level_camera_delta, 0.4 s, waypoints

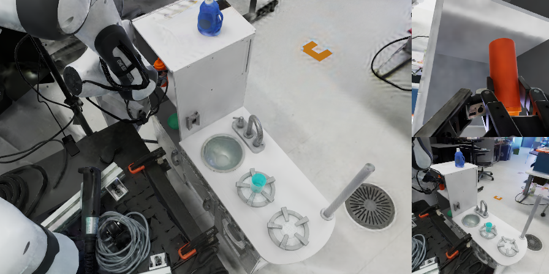R -143 812 733, 47 61 64, -83 6 55, 32. Camera 1113, 0 86 52, 100 0 0

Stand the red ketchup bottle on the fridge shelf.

R502543559504490503468
